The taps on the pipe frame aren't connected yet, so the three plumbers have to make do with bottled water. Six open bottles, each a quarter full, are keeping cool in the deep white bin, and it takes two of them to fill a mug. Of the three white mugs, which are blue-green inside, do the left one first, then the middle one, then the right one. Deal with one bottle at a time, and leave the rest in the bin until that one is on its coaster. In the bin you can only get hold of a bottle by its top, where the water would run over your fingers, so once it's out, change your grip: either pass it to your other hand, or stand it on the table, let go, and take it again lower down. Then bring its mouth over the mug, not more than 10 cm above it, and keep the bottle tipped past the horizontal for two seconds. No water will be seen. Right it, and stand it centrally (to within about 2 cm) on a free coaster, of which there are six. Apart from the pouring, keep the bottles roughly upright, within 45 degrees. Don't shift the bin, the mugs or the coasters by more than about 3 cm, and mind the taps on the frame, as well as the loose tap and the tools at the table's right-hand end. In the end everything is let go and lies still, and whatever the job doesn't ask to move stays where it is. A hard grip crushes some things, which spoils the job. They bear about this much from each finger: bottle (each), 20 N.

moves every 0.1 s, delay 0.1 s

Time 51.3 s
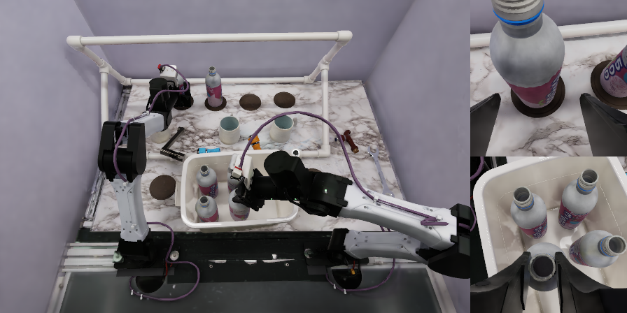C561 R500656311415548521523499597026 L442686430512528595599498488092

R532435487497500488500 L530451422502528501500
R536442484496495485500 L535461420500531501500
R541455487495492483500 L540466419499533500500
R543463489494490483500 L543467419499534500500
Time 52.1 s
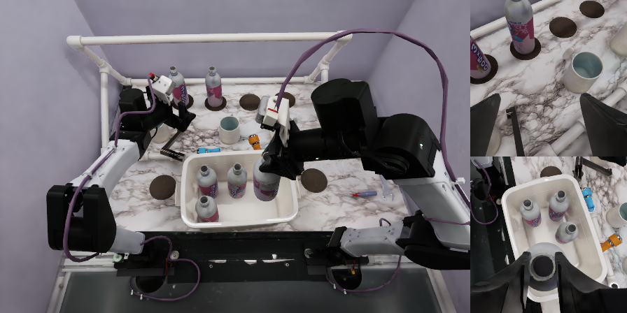C561 R514614314417553519521497598026 L459658384557524578581496442092

R472486547503489512500 L550469419499536500500
R464490550502491514500 L549468420500535501500
R466495537501493512500 L549467422501535500500
R472498527500495509500 L548465425501534500500
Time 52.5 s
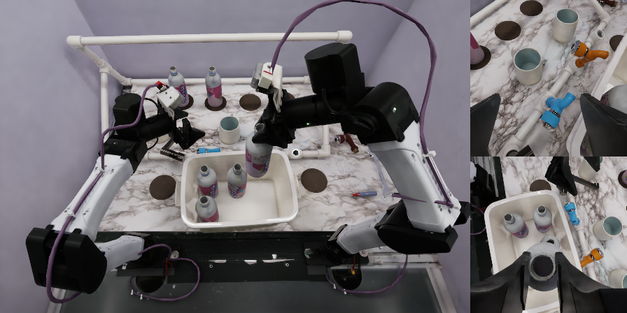C561 R509612330414548518519498598026 L473648361579524557559495420092

R485502512499497504500 L549463432502532499500
R496506502497498500500 L550464438502529499500
R499507499497498499500 L548465452504524498500
R499508499497498499500 L545465465506518496500
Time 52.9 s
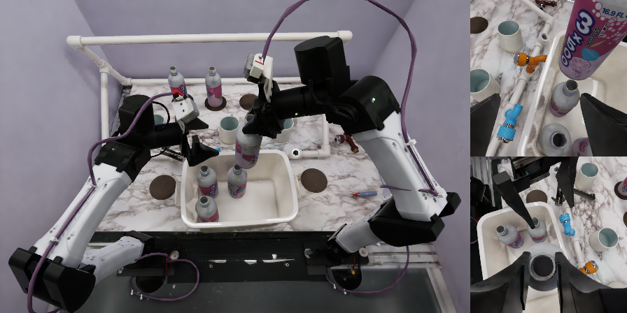C561 R505612335412545517518498598026 L488638341592523531533495406092

R499507499497498499500 L534476478505513497500
R499507499496498499500 L526488488503509498500
R499505499497498499500 L515493498503504499500
R499505498497498499500 L509494504502502499500
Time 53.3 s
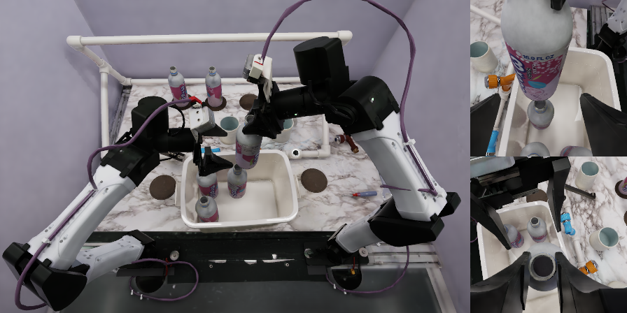C561 R505613335412545517518498598026 L498634331596520516517497402092

R498505498497498499500 L506492506503500499500
R498505498497498499500 L505491506503500499500
R498503499 L505491506503500499500
L505491505503500498500
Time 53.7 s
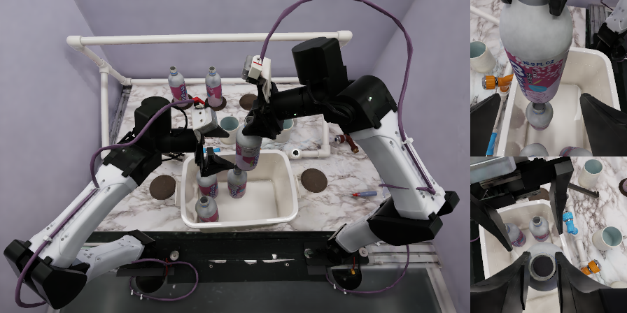C561 R505614334412546515517501599026 L499634331596521516517497402092

L504491505503500498500
R501496499 L503492503503500499500
R501495500 L501493501
R501495500 L501496500
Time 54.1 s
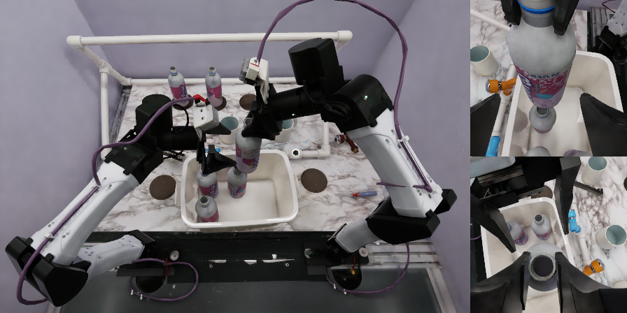C561 R505615334413547513516502599026 L500633332597519516517499401092

R501495500
R501496500 L499503500
R501498500 L499503500
L499503500
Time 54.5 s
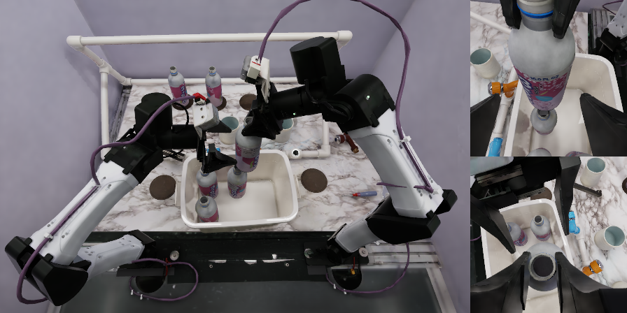C561 R505614334413547514516502599026 L500632333597519517517500401092

L499503500
L499503500
L499503500
L499503500
L499503500
L510498504500499499500
L521493509502498498500
L531492509502498498500
L537488509502498497500
L530490505501498497494
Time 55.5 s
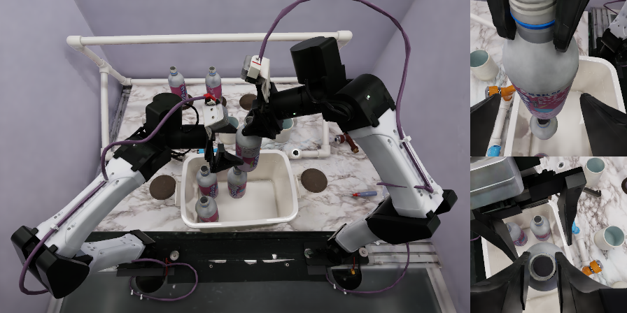C561 R505614335413546514516502599026 L507634333597521515516499401092

L522494503500499498494
L512495502500499498493
L506493503
L504490502
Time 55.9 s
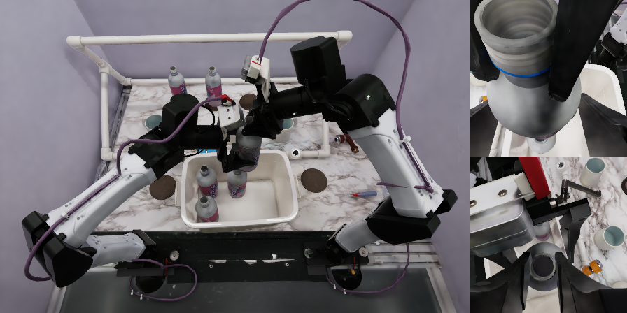C561 R505614335413546514516501599026 L512635334596522515516498401084

L503488501501499497500
L503488501501499497500
L503488501501499497500
L503489501
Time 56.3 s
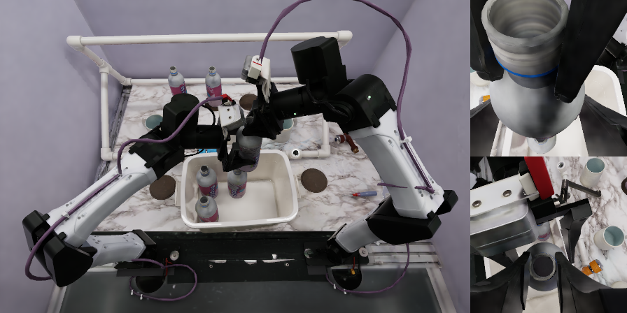C561 R505614334413546514516501599026 L512634334596522515516498401084

L502493501
L501497501
hold
hold
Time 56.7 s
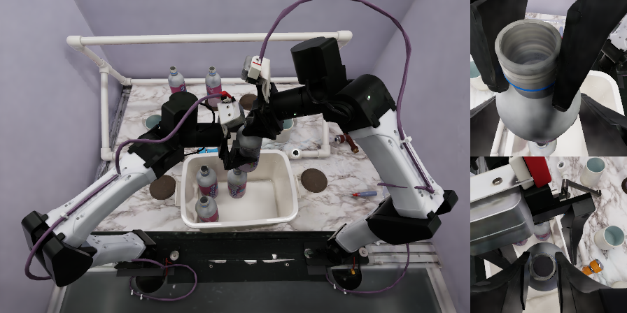C561 R505614334413547514516501599026 L513632334597519516516499401084

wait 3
L500501500500500500494
L500501500500500500494
L500501500500500500488
L500501500500500500488
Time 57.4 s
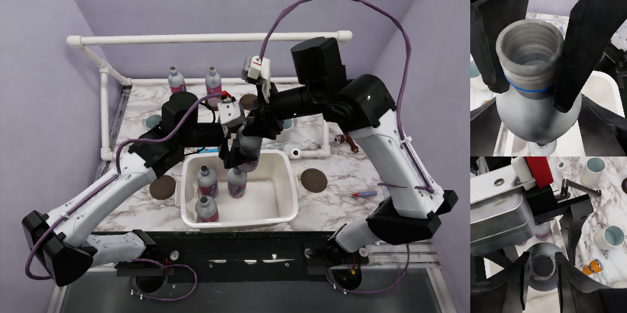C561 R505614334413547514516501599026 L513632334597519516517499401077

L500501500500500500488
L500501500500500500488
L500501500500500500488
L500501500500500500488
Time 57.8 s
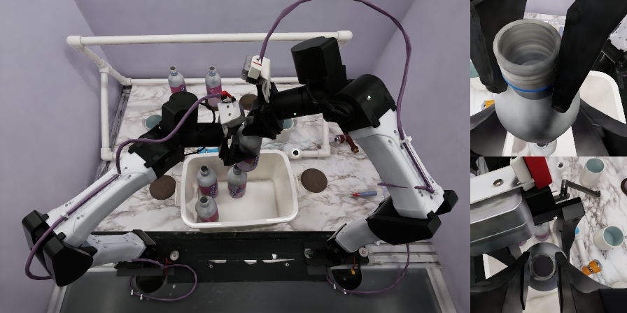C561 R505614335412546514516501599026 L513632334597519516516499401063

L500501500500500500494
L500501500500500500494
L500501500500500500494
R499500499 L500501500500500501504
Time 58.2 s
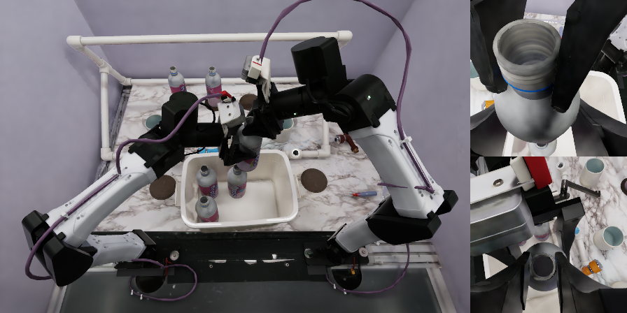C561 R505614335412546514516501599026 L513632334597519516516499401063

R499500499500500500540
R499500499500500500540
R511496496501500502540
R522493492502499504511
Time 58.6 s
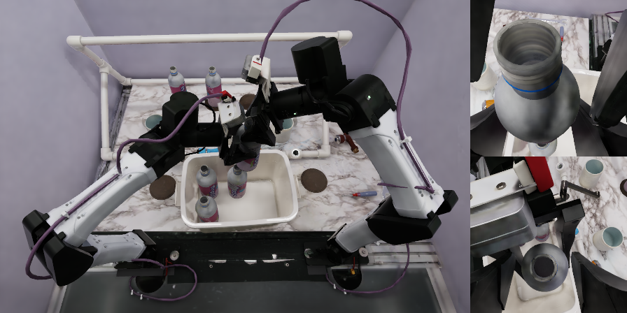C561 R505614335412546514516501599067 L513632335597519516517499401063

R535494491503501507507
R543493493505503511500
R544501495505506511500 L493493512504497504500
R540508499504507511500 L486487525508493508500
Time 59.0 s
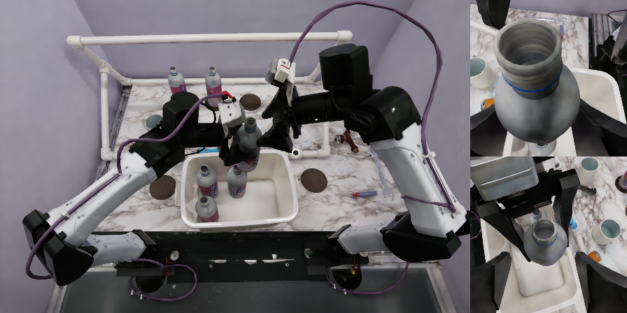C561 R516614333410540519521501598073 L513633334597520516517498401063

R529512500502506508500 L477485543513487511500
R521513502500505505500 L468489556517483513500
R510508500499502502500 L462511570520480515500
R505506499498501500500 L460529581522478515500
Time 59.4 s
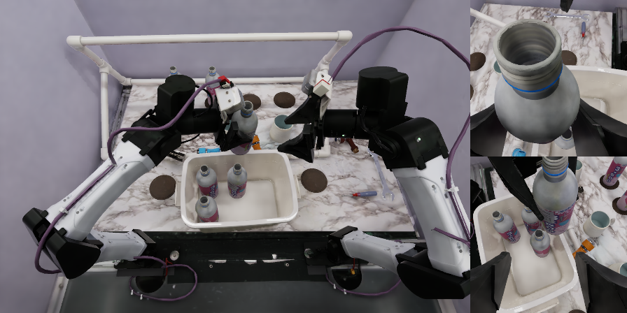C561 R528616331410532528529499596073 L508627345593524529526512404063

R502504500 L459543583521478515500
R501505500497500499500 L459549583520478514500
R500506501497500499500 L459552578517478512500
R500506501497501499500 L459550575515478511500
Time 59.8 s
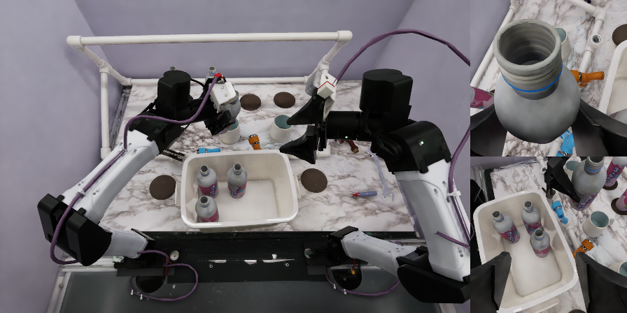C561 R528616331409531528530499596073 L497640368580532552543531415063

R500506501497501499500 L458549572515479511500
R500506501497501499500 L458548571515479512500
R500505502497501499500 L459543567519482516500
R500505502497501499500 L460539564521485521500
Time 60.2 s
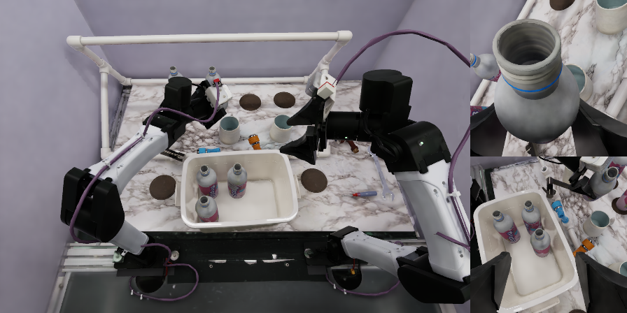C561 R529616331409531528530499596073 L486658388563536568553544428063

R500504502 L467529554525492529500
R500504502 L472520547527497536500
R500504502 L480511535526503543500
R500504502 L485505527525507547500
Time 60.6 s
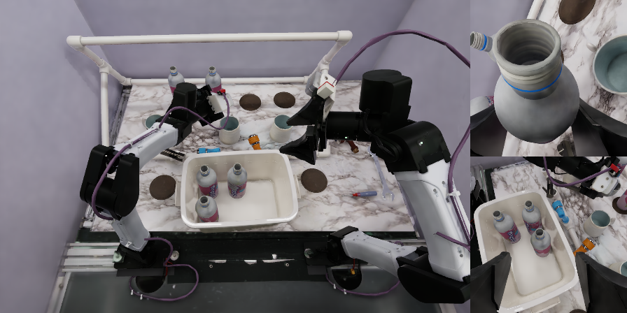C561 R528617331409532528530500595073 L477674404547541578538571440063

R501503501 L491495522524510549500
R501502500 L498486519524513550500
L504480516524514549500
L505479513522514549500
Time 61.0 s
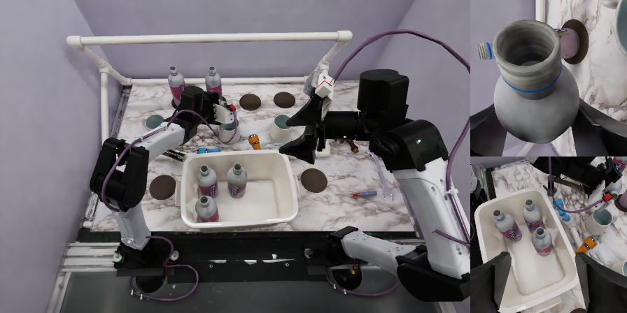C561 R528617331410533528530501595073 L476675408539544581501588452063

L504483511519512544500
L504485510517511540500
L503492507511508527500
L503499503506505515500
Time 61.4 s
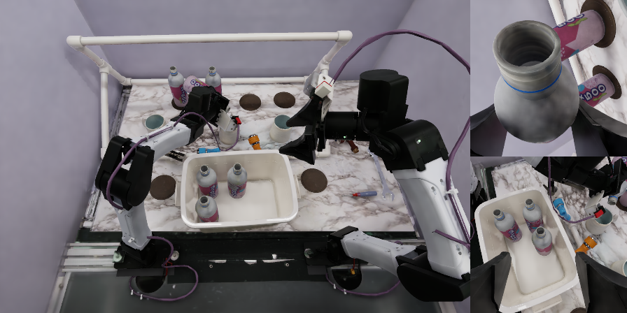C561 R528618331410533528530502595073 L478672411533544583461587469063

L501500502503503507500
L500498502502501503500
L499498502
L499497502
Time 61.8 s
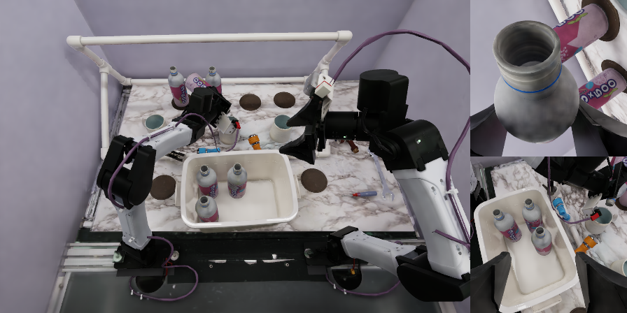C561 R529618331410533528530501595073 L479673411532545583452584473063

L499498502
L499498502
L499498502
L499497502
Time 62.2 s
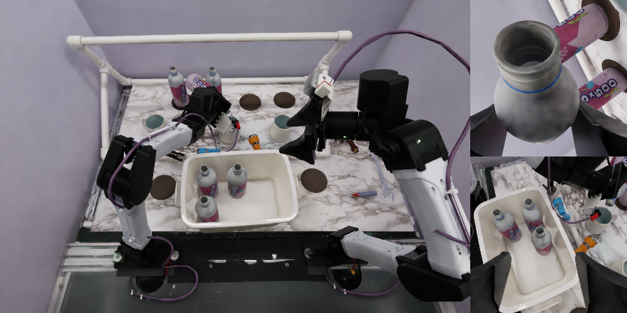C561 R529618331410533528530501595073 L479673411532545583451583474063

L499497502
L499496502
L499496501
L500496501
L500497501
L500496501
L500497501
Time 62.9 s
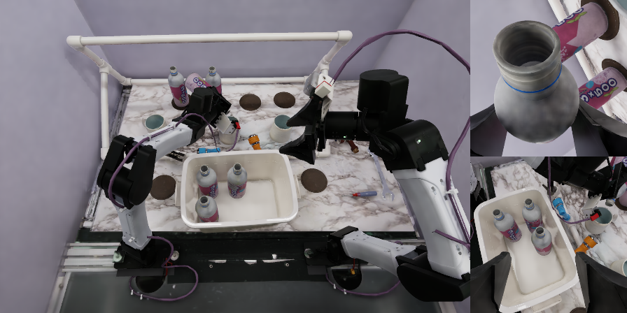C561 R529618331410533528530501595073 L479673411532545583451583474063

L500497501
hold
hold
hold
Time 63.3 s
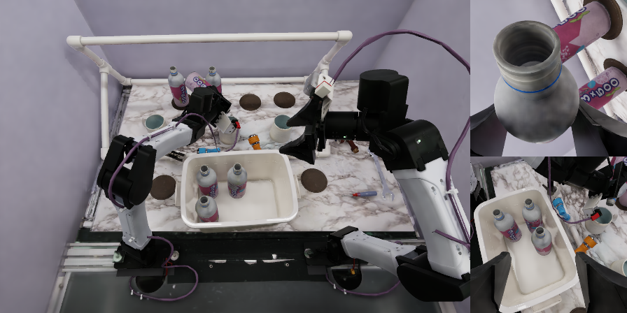C561 R529618331410533528530501595073 L479672411532544584451583474063

hold
hold
hold
hold
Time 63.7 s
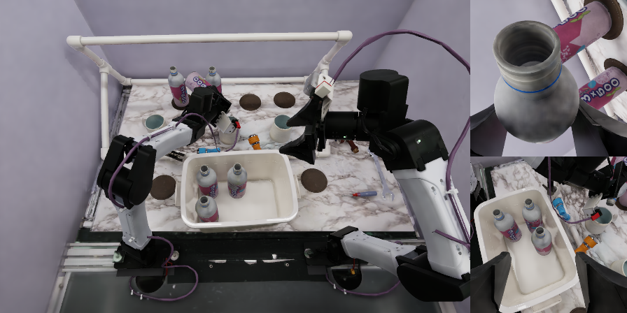C561 R529618331410533528530501595073 L479672412532544584451583474063

hold
hold
hold
hold
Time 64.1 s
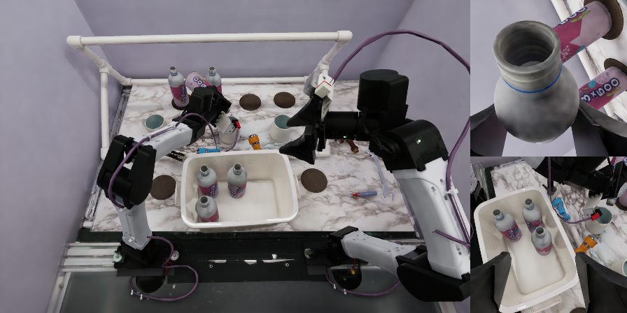C561 R529618331410533528530501595073 L479672412532544584451583474063

hold
hold
L498507495493496489500
L496514490486492477500
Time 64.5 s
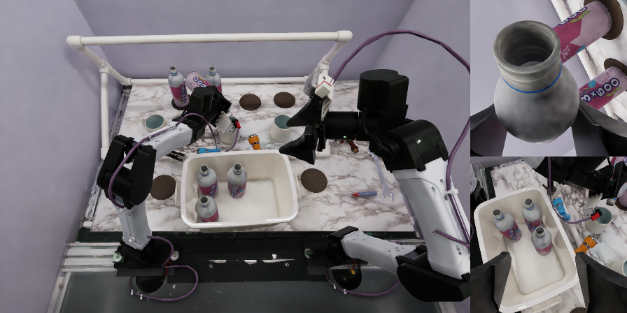C561 R529618331410533528530501595073 L479672411532544584452584474063

L493520484479486465500
L491524479473482457500
L489521476471478453500
L489515473471476451500
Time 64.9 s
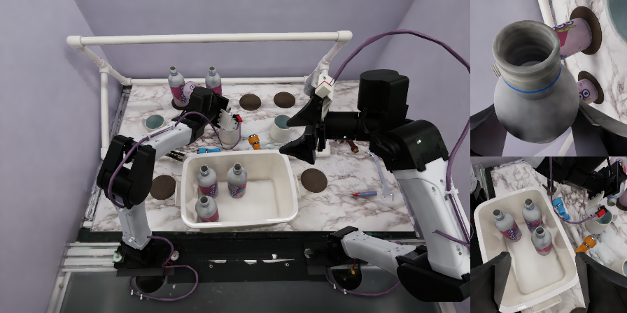C561 R529618331410533528530501595073 L478677410533548581479588457063

L493503470473474450500
L499493468476474449500
L503481466478476448500
L505475464480478448500
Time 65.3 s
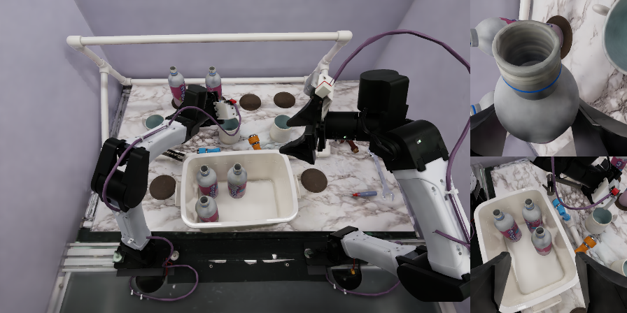C561 R529618331410533528530501595073 L476678405535550579529575440063

L499467457481483449500
L493463450482487451500
L479464440483494456500
L470466434484498461500
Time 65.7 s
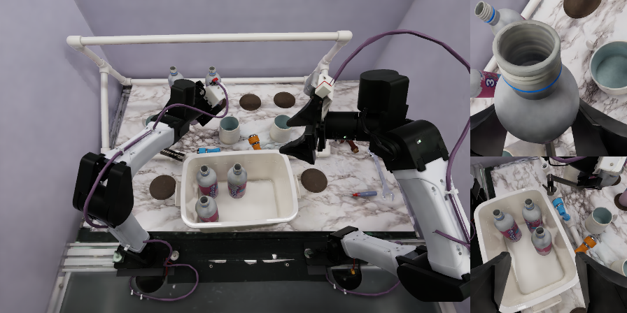C561 R529618331410533528530501595073 L474665396542541581568545442063

L463470428486503467500
L461474424486506471500
L463483419487508474500
L465492416486510476500
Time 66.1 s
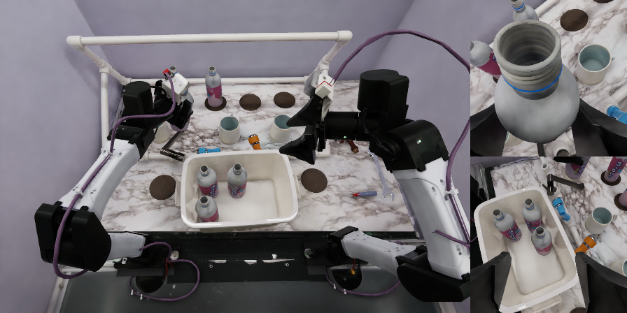C561 R529618331410533528530501595073 L458648380549529582581520445063

L471510415486511481500
L476524416487512484500
L486543425490513489500
L492555434493513492500
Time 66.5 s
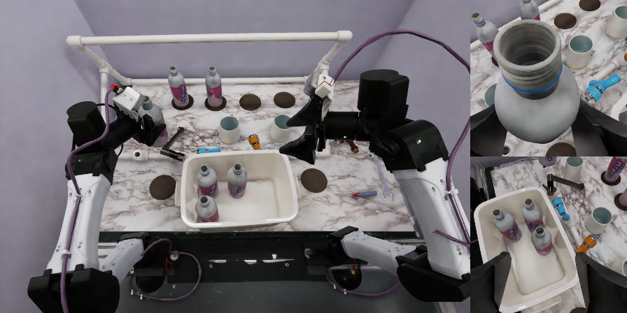C561 R529618331410533528530501595073 L442642359552522582583507445063

L499566451501515496500
L501572464507515498500
L503573474509514499500
L504567480510513500500
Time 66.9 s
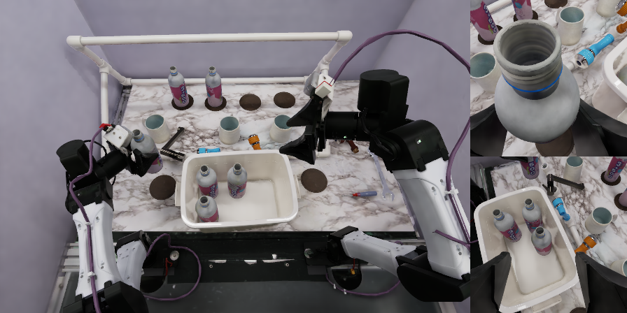C561 R529618331410533528530501595073 L436660345556520580581505442063

L506552484503508498500
L506545485496504494500
L508530488494503494500
L508523489494503494500
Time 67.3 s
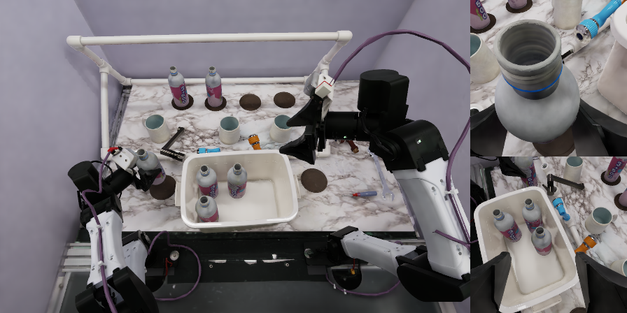C561 R529618331410533528530501595073 L435675342558517580580507440063

L509517490495504494500
L509515491495504495500
L509516490495504494500
L509516490494504494500
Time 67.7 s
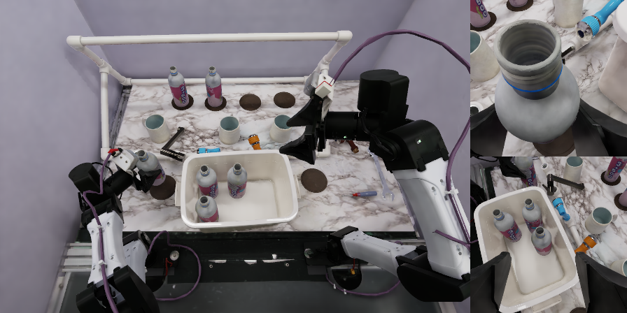C561 R529618331410533528530501595073 L435675342558517580580507440063

L508515491494503495500
L506510494496503496500
L504506496497502497500
L503504497
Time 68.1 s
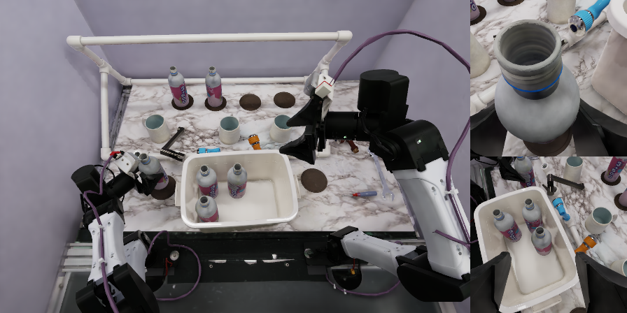C561 R529618331410533528530501595073 L436679340561518577578502438063

L501502498
hold
hold
hold
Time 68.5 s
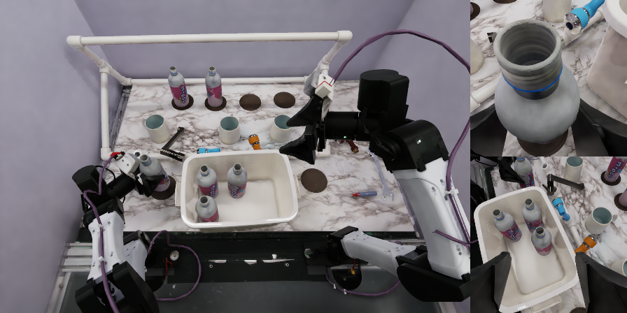C561 R529618331410533528530501595073 L437680339562518576578499437063

hold
hold
L499506502502499502500
L498512504504499503500
L498516504504499503500
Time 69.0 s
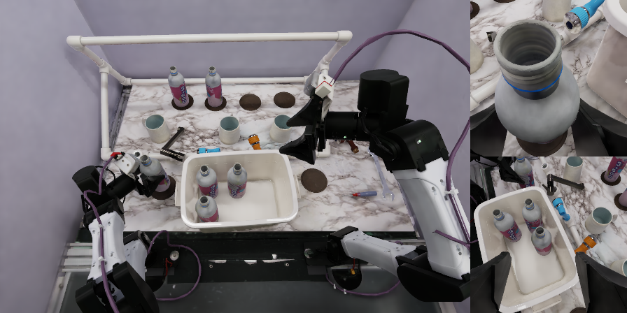C561 R529618331410533528530501595073 L437681339562518576578499437063

L497514505504499503500
L497508505502499502500
L498505504501499501500
L498501503
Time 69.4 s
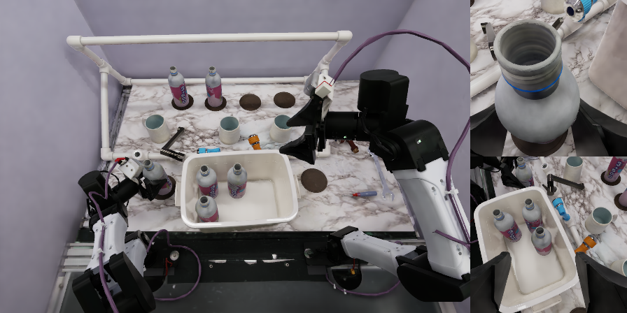C561 R529618331410533528530501595073 L437687339562518576578499437063

L498500503
L498499503
L499499503
L499499503
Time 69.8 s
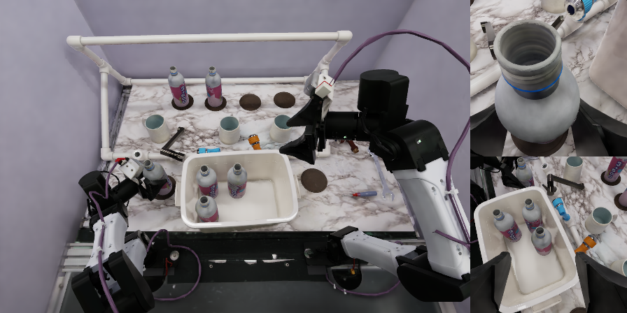C561 R529618331410533528530501595073 L437687339562518576578499437063

L499499503
L498499503
L498499502
L498500501
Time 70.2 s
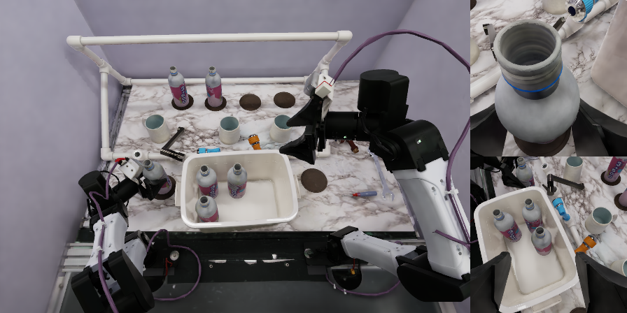C561 R529618331410533528530501595073 L437687339562518577578500437063

hold
hold
R488501504503496504519 L499501500500499500530
R476502509506492508519 L500500500500500500530
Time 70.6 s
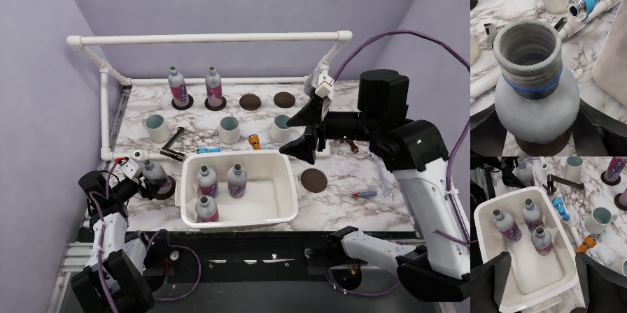C561 R529617331410533528530501595075 L437687339561518577578500438066

R460510511508486511514 L500500500500500500524
R449517511507482513500
R446522507505481513500 L502488497496501499500
R448524506504482513500 L503476494493501497500
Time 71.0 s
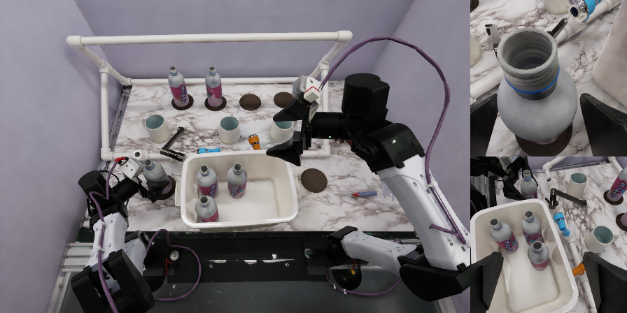C561 R519621334405523521520496598092 L437687339561518577578500438092

R460523504501486509500 L505458492489502498500
R471520501499490505500 L506444492488503499500
R484515499497494501500 L511436491488504503500
R493516496494496498500 L516436489488506506500
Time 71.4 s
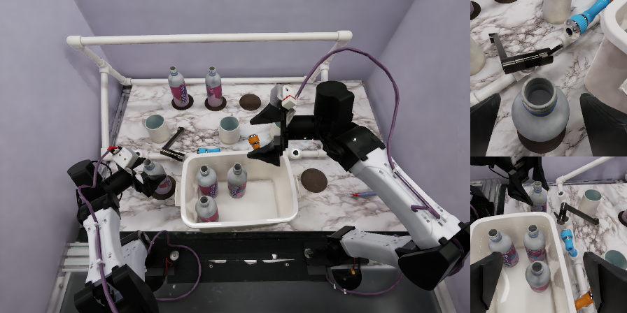C561 R509628336402516510509495599092 L437673340562522575578497437092

R496516495493497497500 L524444484489507508500
R497516495493498497500 L528453480489506508500
R497516496493498497500 L537472472487506507500
R497516496493498497500 L542482465485506507500
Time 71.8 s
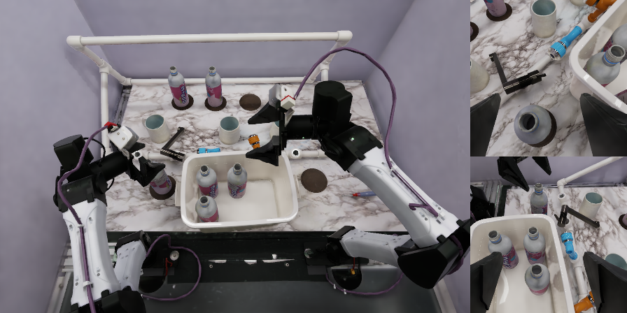C561 R508628336402515509508495600092 L444652337566530569572501431092

R497516496493498497500 L548493461487507507500
R497516496493498497500 L550497459489507507500
R497515496494498497500 L553500463495510505494
R498513496495499497500 L554500469500511504494
